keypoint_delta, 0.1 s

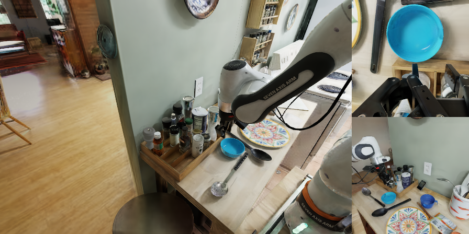R 227 509 612, 13 97 20, -71 23 -66, 43. Camera 644, 0 57 82, 100 0 0

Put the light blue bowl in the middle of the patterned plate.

R503510477503497503507499513
